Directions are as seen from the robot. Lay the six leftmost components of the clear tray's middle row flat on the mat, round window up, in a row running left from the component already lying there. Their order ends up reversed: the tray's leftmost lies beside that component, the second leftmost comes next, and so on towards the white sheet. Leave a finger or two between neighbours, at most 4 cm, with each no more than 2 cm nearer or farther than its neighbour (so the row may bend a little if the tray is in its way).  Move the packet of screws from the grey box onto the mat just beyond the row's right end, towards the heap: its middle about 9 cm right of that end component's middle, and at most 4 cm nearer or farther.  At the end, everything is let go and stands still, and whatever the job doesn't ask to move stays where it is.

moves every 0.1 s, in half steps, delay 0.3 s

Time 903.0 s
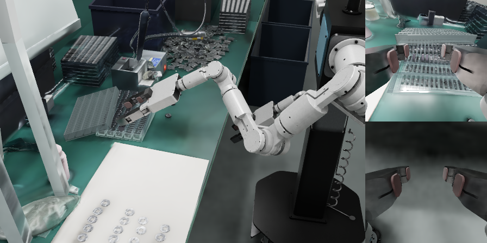C536 R576900771427567515519499598101e710772723 L439775641417555514514497599102e567749560 E500528

L496502501
L496502501
L496500501
L496502501
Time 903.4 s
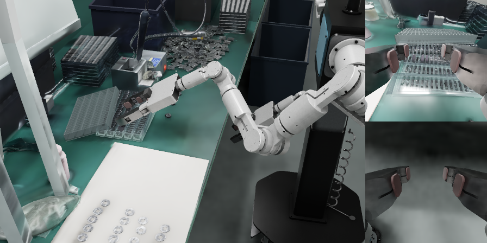C536 R576900771427567515519499598101e710772723 L439775642417554514514497599102e566749560 E500528

L496502501
L498502500
hold
hold
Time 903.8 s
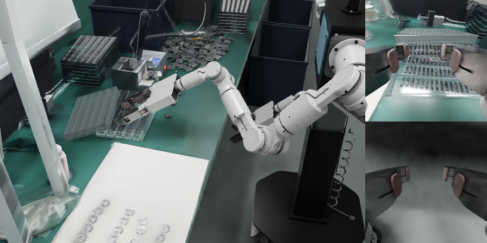C536 R576900771427567515519499598101e710772723 L438776642417555513514497599102e566749561 E500528

L502500500
L504498499
hold
hold
L498502500
L496504501
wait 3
L502498500
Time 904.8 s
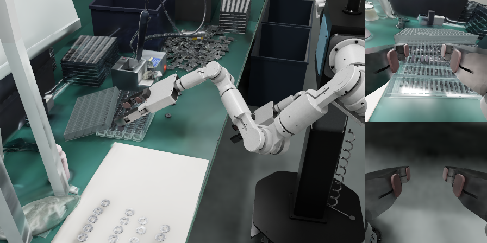C536 R576900771427567515519499598101e710772723 L438776642417555514514497599102e566748561 E500528

L504496499
hold
hold
L500502500
L498502500
L498502500
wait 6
L500498500
L502496500
L498492498
L494488501
L492486502
L492486502
L494484501
L496482503
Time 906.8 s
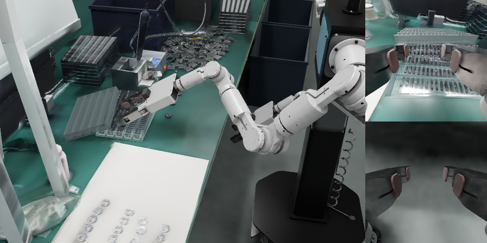C536 R576900771427567515519499598101e710772723 L437776642418555514514496599102e566748561 E500528

L500488502
L504494499
L506498499
L506498499
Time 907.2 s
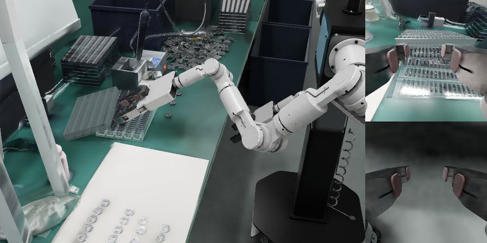C536 R576900771427567515519499598101e710772723 L436773642418555513513496599102e565746561 E500528

L504498499
L504498499
L506498499
L504498501
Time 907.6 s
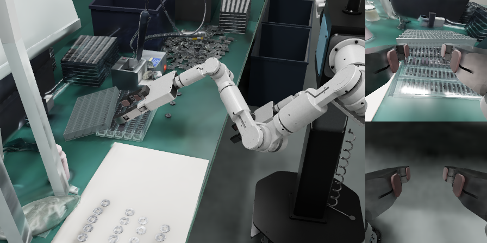C536 R576900771427567515519499598101e710772723 L438773641418555513513496599102e565747561 E500528

L502498502
L504498499
L504498499
L504500499
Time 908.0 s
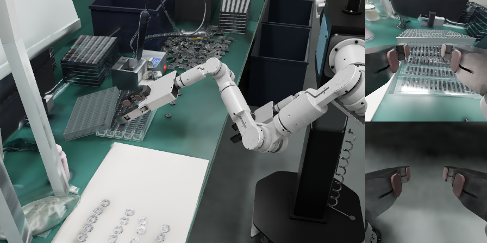C536 R576900771427567515519499598101e710772723 L438773641418556513513496599102e565747561 E500528

L506500499
L506500499
hold
hold
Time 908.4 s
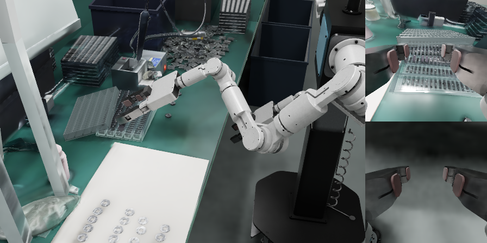C536 R576900771427567515519499598101e710772723 L439773641418556513513496599102e565748561 E500528

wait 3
L500502502
L498504502
L498504500
hold
L500502500
L500504500
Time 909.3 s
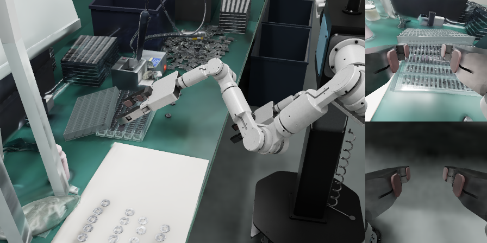C536 R576900771427567515519499598101e710772723 L440773641418555514513496599102e566748561 E500528

L500506500
L500504500
L500504500
L500506500
L500506500
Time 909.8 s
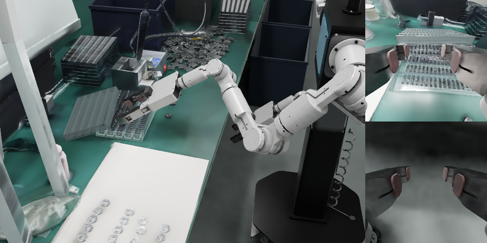C536 R576900771427567515519499598101e710772723 L440774641418555514514496599102e566748561 E500528

hold
L500504500
L500504500
hold
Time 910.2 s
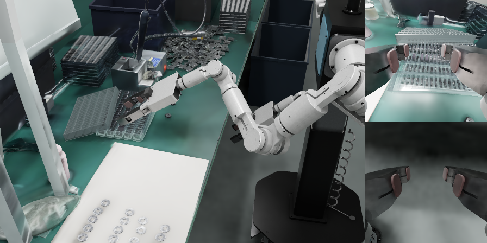C536 R576900771427567515519499598101e710772723 L440775641418555514514496599102e566749561 E500528

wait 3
L498502498499500496500
L495504497499500494500
L494500499501500494500
L494500501500500492500
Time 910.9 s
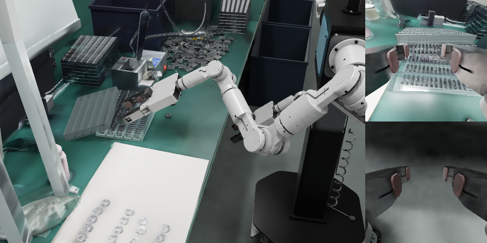C536 R576900771427567515519499598101e710772723 L439775642418556514514497599102e566748561 E500528

L494498501498500492500
L494498501499500494500
L494498501501500494500
L496498501499500494500
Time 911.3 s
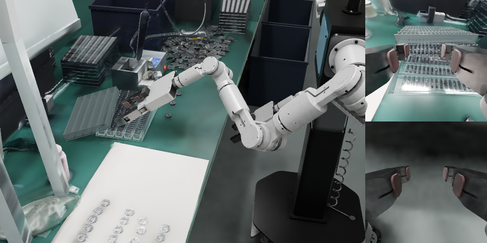C536 R576900771427567515519499598101e710772723 L438775641421560513514497599102e564745562 E500528

L496498501
L496500501e488486492
L496502501e488488490
L494500499
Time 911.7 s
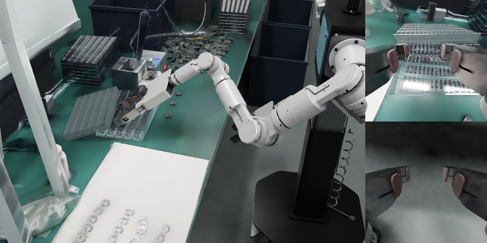C536 R576900771427567515519499598101e710772723 L437776641423563513514497599102e561741564 E500528

hold
hold
L502500500
L504498499
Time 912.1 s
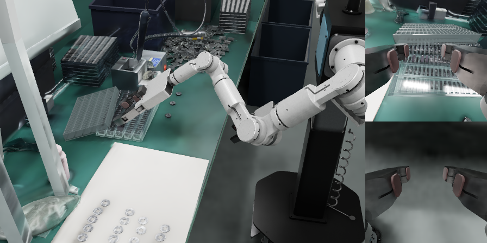C536 R576900771427567515519499598101e710772723 L437776642424563513514497599102e560740563 E500528

hold
hold
L500502500
L498504500
hold
hold
L502498500
L504498499
hold
hold
L498500500
L496502501
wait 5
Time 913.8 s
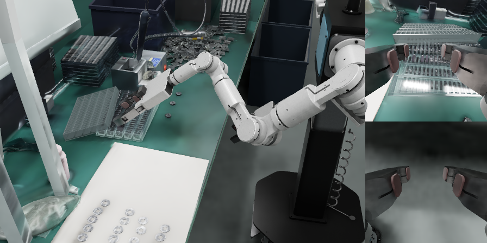C536 R576900771427567515519499598101e710772723 L437776642424563513514497599102e560739564 E500528

hold
L502498500499500494500
L502498498498500488500
L498496498500498492500
L498494500
L498500500
L496502501
Le492492491
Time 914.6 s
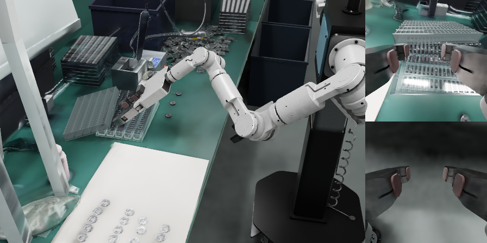C536 R576900771427567515519499598101e710772723 L437776642427567512513497599102e558736565 E500528

Le494494491
L500498498497500496500
L502496500498500490500
L500494500
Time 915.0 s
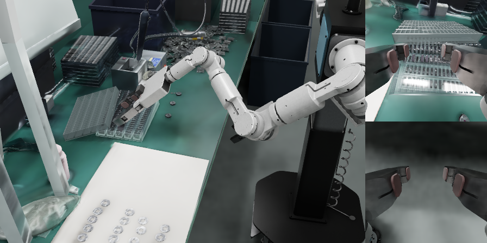C536 R576900771427567515519499598101e710772723 L436776642427567512513496599102e557734565 E500528

L498496500
L496500501
L496502501
Le494492489
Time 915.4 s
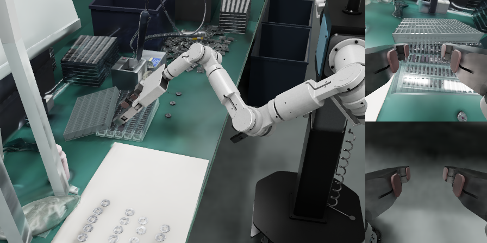C536 R576900771427567515520499598101e710772723 L437776641430571512513496599102e556731566 E500528

Le494492489
L500496498
L502496500
hold
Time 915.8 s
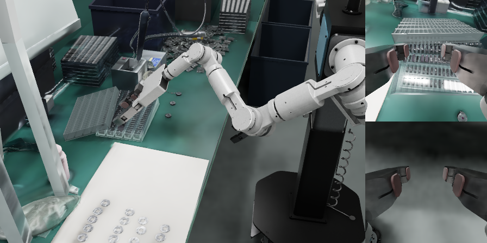C536 R576900771427567515519499598101e710772723 L436776642430571512513496599102e555730566 E500528

hold
L498500500
L496502499
hold
Le495490497
Le495490497
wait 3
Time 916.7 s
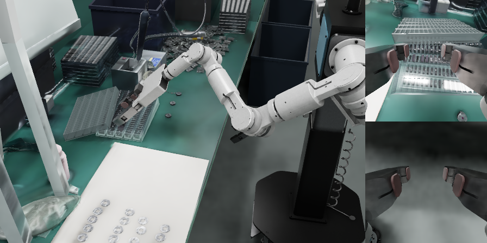C536 R576900771427567515519499598101e710772723 L436776642430571512513496599102e555730565 E500528

L500500500
L502498500
L498494500
L492492502
L498482502502502510500
L506474499502502522500
L506486499501500516500
L500498502503500514500
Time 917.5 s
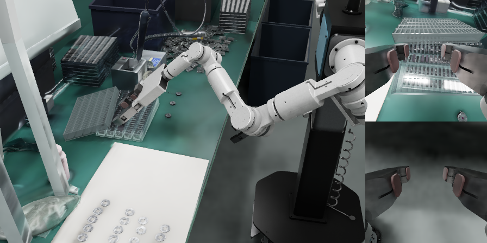C536 R576900771427567515520499598101e710772723 L436774641429569512513496599102e555731564 E500528

L492492502505500524500
L498500498501500514500e529546492
L502506498e518522507
hold
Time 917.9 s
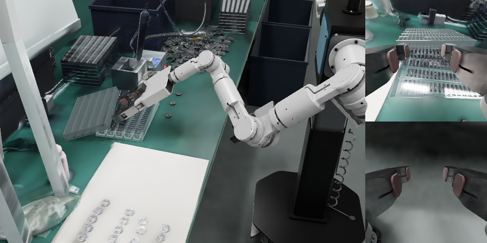C536 R576900771427567515520499598101e710772723 L435771642418556513513496599102e558738560 E500528

hold
hold
L502496487501502506477
L502492477500502510477
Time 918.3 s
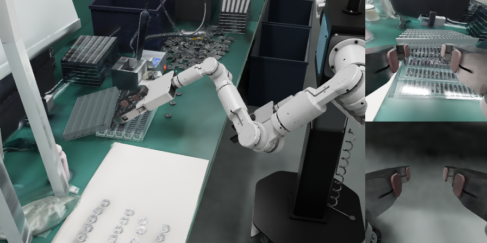C536 R576900771427567515519499598101e710772723 L436773641418556513513497599102e562744558 E500528

L503496473500502510500
L503496473500502510500e531542482
L502498471500500508500e537542491
L504502479501500506500
L504500481499502515486
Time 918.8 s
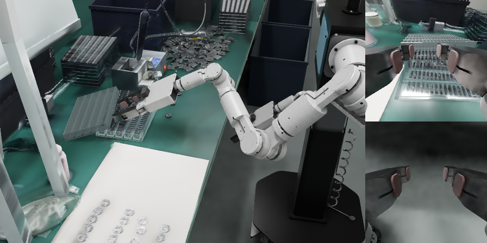C536 R577900771427567515520499598101e710772723 L436770636414549514515498599078e564748552 E500528

L504502479498502523486
L505510483500500518500e549546480
L505512485499500515490e549542490
L505512485499502515490
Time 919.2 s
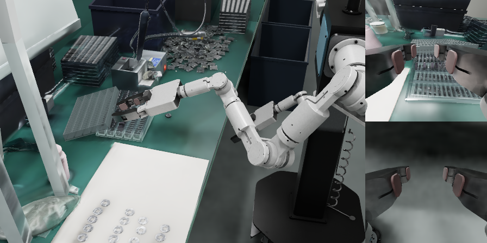C536 R577900771427567515520499598101e710772723 L436769632409538515516499599059e571756548 E500528

L504510487499502515500
L503510485498500513500
L502506489497500507500e526518499
L503508493500500508486e531520500
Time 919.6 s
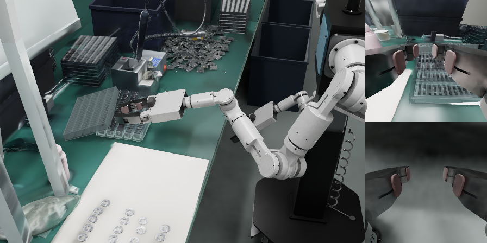C536 R576900771427567515520499598101e710772723 L437769630405527516517501598051e579764543 E500528

L502506491500500512487
L502508489498502511500
L502508491498502511505
L500506492498500511505e521512492
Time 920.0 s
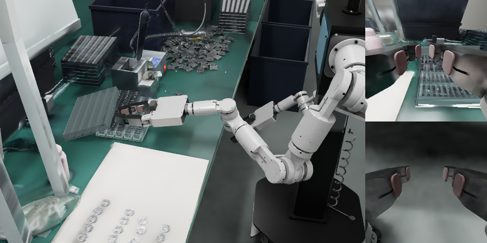C536 R576900771427567515520499598101e710772723 L437770628403519516517502598029e585767541 E500528

L501506494499500506500e516510499
L501508496500500502486
L500506498500500500487
L500506498
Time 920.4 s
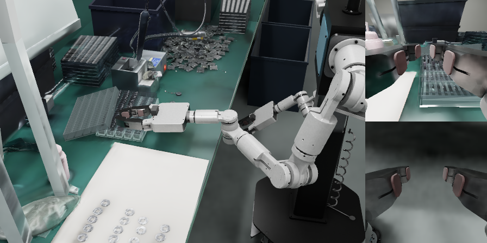C536 R576900771427567515520499598101e710772723 L437771626402513517518504598030e588769538 E500528

L500506498
L500506498
L500504500
L502506500
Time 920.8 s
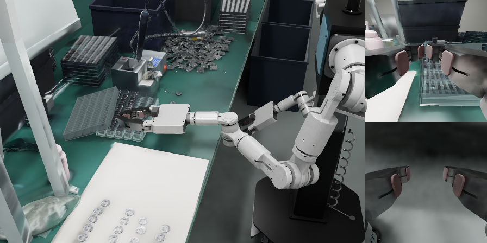C536 R576900771427567515520499598101e710772723 L437772626402513517518504598021e589770538 E500528

L500506498
L500506498
L500506498
L500506500
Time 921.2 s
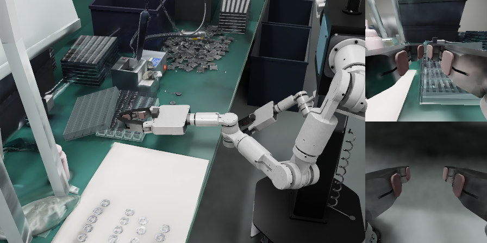C536 R576900771427567515520499598101e710772723 L438773626402513517518504598021e589770538 E500528

hold
hold
hold
hold
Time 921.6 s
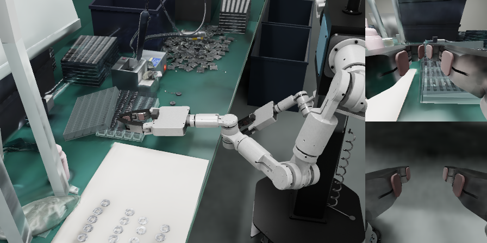C536 R576900771427567515520499598101e710772723 L437774626402513517518504598020e589770537 E500528

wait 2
L500502500
L500504498
L500504500
L498504500
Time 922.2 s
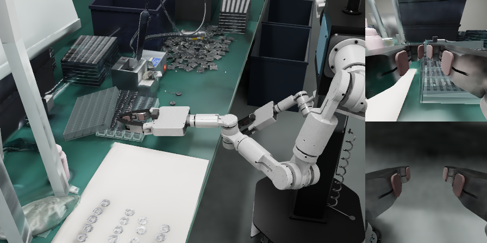C536 R576900771427567515520499598101e710772723 L438774626402513517518504598020e589770537 E500528

L496504499
hold
L498500500
L498502500
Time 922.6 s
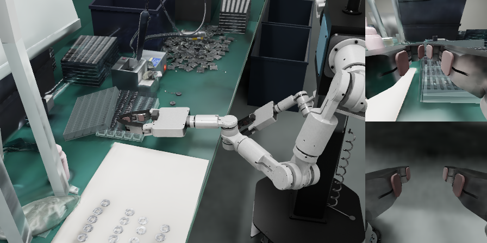C536 R576900771427567515520499598101e710772723 L437776626402513517518504598021e589770537 E500528

hold
hold
hold
hold
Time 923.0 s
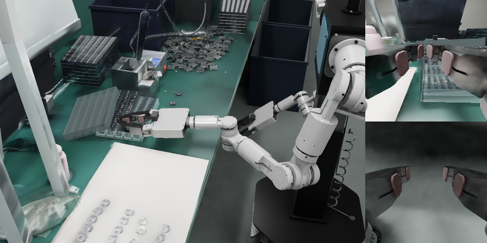C536 R576900771427567515520499598101e710772723 L437776625402513517518504598020e589770537 E500528

hold
hold
hold
hold
hold
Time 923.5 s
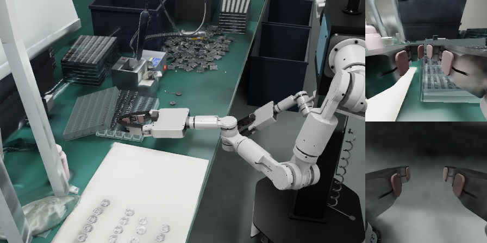C536 R576900771427567515520499598101e710772723 L437776625402513517518504598021e589770537 E500528

L500500502
L498502502
hold
L498502500
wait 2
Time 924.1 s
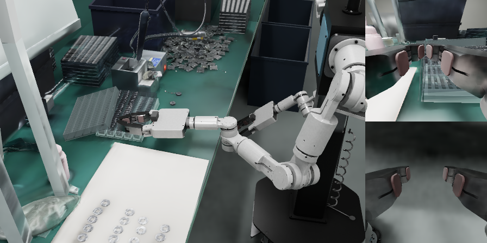C536 R576900771427567515520499598101e710772723 L437776625402513517518505598021e589770537 E500528

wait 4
L498496500
L498492500
L500486500
L502484500
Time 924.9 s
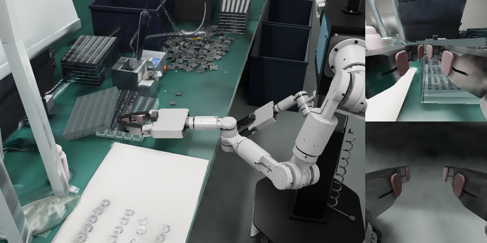C536 R576900771427567515520499598101e710772723 L436776625402513517518505598021e589770537 E500528

L506484501495500487500
L509484502491498473500
L510478508492498471500
L508478509492500469500
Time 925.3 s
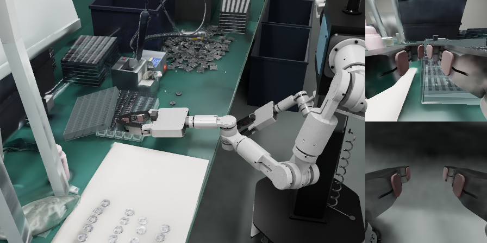C536 R576900771427567515519499598101e710772723 L437776624403521515517507598021e586768540 E500528

L502480508492500469500
L495482507492498471500
L495486507492498471500
L492482510493498473500
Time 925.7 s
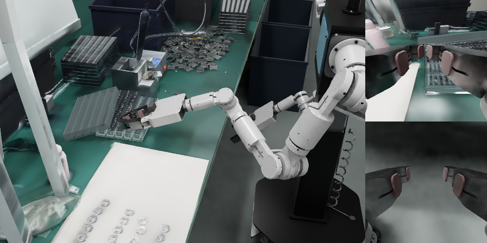C536 R576900771427567515519499598101e710772723 L439774625410543512518510598021e577761547 E500528

L493488504495498483500
L494490503499500494500
L498500500
L500504500499500496500
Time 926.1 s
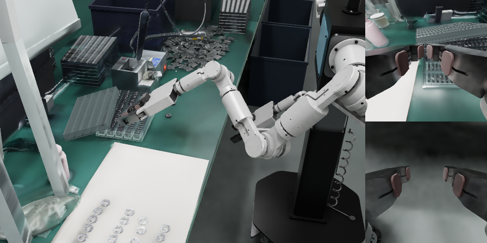C536 R576900771427567515520499598101e710772723 L438771626420559509518511598021e567750557 E500528

L500504500e486482501
L498502500499500496500
L496502499497500496500
hold
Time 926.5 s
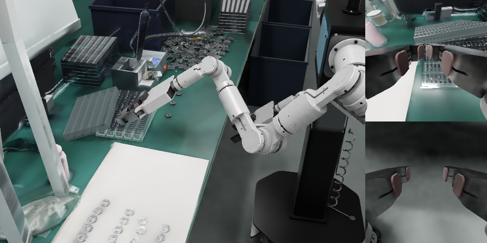C536 R577900771427567516520499598101e710772723 L438774627422562508519511598021e564747559 E500528

hold
hold
hold
hold
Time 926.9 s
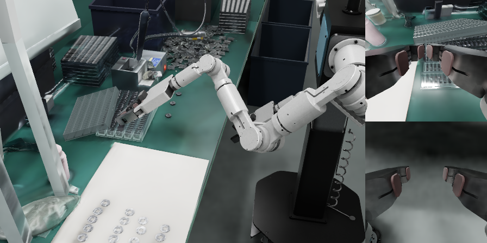C536 R577900771427567516520499598101e710772723 L438774627423563508519511597021e563745559 E500528

L502500498
L501500496
L501500496
L501502496
L501504496
L501504496e495494493
L500506498e492492491
L500504498
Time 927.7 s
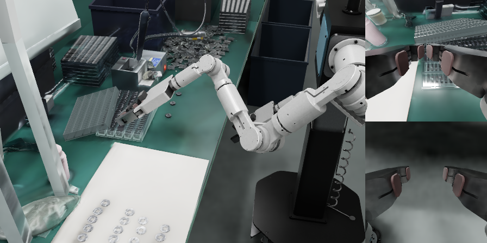C536 R577900771427567516520499598101e710772723 L438774626423563508519512597021e563746558 E500528

L500504500
hold
hold
hold
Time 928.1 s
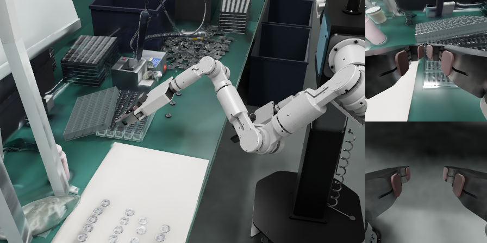C536 R577900771427567516520499598101e710772723 L438776625423563508519512597021e562745557 E500528

hold
L502500502501498496505
L503500504501498496505
L499498506
hold
L502504500
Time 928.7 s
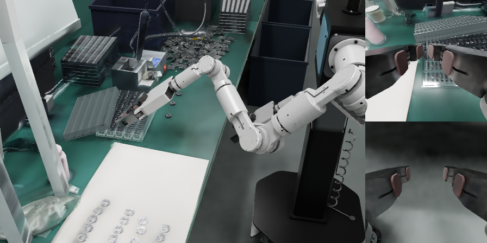C536 R577900771427567515520499598101e710772723 L438775626424564508519511598023e562745557 E500528

L502506500
L502504500
Le493490497
Le493492497
